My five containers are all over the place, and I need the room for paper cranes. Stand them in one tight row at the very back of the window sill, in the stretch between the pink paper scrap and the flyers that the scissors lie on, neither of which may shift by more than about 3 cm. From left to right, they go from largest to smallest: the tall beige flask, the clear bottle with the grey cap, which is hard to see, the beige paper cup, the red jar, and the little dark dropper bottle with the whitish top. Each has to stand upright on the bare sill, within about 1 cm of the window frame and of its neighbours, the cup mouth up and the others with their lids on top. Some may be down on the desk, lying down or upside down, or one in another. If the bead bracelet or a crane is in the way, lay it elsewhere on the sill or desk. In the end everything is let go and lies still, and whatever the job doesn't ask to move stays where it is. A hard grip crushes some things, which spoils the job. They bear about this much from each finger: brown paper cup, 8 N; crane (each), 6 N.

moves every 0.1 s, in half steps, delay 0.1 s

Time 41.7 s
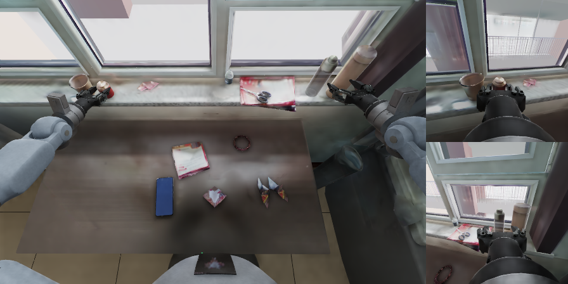C565 R610643377483538591598502518081e638600221 L384673397517539591598499482050e365609244

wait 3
L515470499
L527442499
L556446503504506499490
L576470504504508499490
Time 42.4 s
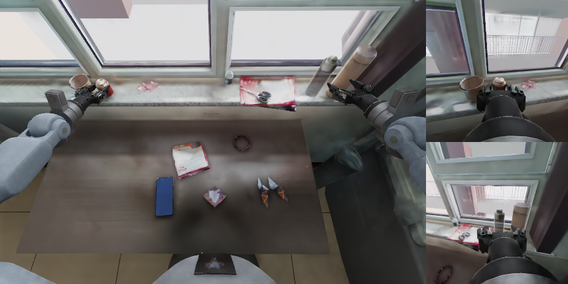C565 R610643377483538591598502518081e638600221 L389666397518539590598500481050e365608243

L583490500500508500490
L557490499
L556488501501506497490
L564490500
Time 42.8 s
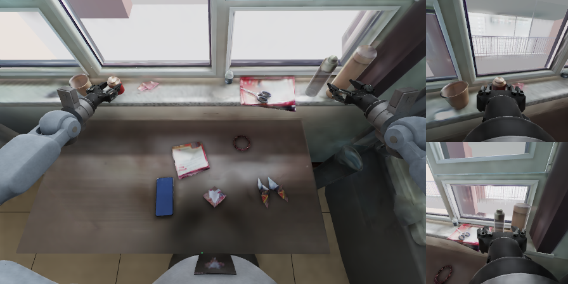C565 R610643377483538591598502518081e638600221 L400666396521540589597500478050e366607245

L585488501502506499490
L561490499502508499490
L553490500501506497490
L562488501502504499490
